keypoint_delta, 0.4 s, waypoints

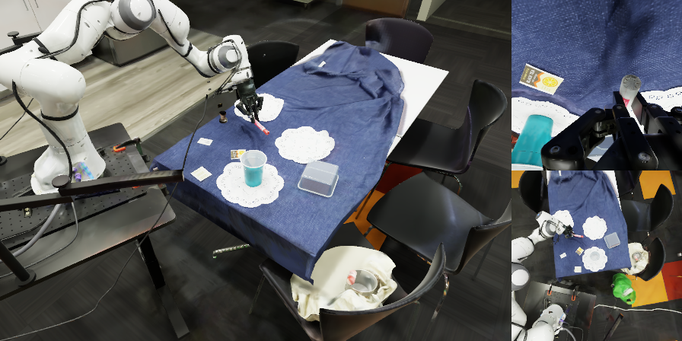R -3 855 1234, 27 85 -45, 79 7 61, 17. Camera 939, 0 68 73, 100 0 0

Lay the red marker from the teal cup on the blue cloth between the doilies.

R503550533524488494499483470
